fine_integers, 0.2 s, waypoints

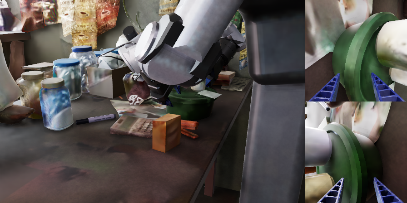R 244 -320 71, 38 71 -60, 0 -65 -76, 48. L 279 -152 73, -6 -71 -71, -24 -68 70, 52. Camera -48 745 385, 39 -86 -32, -91 -42 0
24356,-32021,7068,-22420,2019,-4376,4797,27911,-15194,7275,23332,-3158,475,5236

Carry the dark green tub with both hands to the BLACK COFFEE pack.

24229,-31412,6861,-22387,2003,-4378,6828,27195,-15432,6883,23358,-3278,371,7254
